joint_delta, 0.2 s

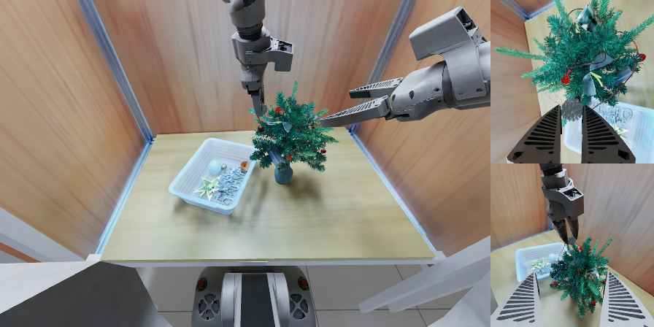R joints -98 -71 65 -143 89 -69 15, 291 -188 451, 63 52 -57, 71 -69 14, 119. L joints -61 8 133 -85 -71 33 -39, 473 -21 353, 31 -15 -94, -93 15 -33, 38. Base. Head 0 45. Camera -114 27 679, 71 0 -71, 0 -100 -1

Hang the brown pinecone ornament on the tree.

L506497500505501499502489 B500500500 E500500
